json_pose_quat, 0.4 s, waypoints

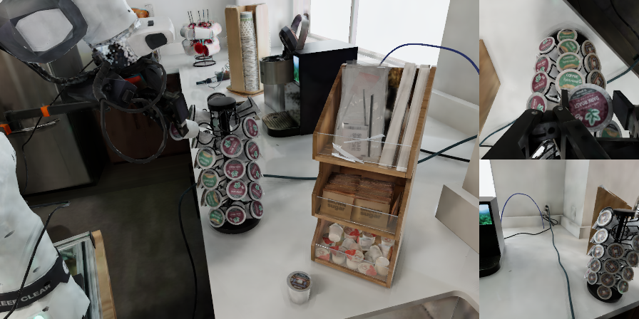R 322 53 326, 33 16 -93, -46 89 -1, 49. Camera 200 -547 572, 34 80 -48, 89 -44 -9
{"arm": {"position": [0.322, 0.053, 0.326], "rotation": [0.183, -0.234, 0.954, 0.040], "gripper": 0.049}}

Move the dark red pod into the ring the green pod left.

{"arm": {"position": [0.342, 0.040, 0.320], "rotation": [0.175, -0.297, 0.937, 0.058], "gripper": 0.039}}
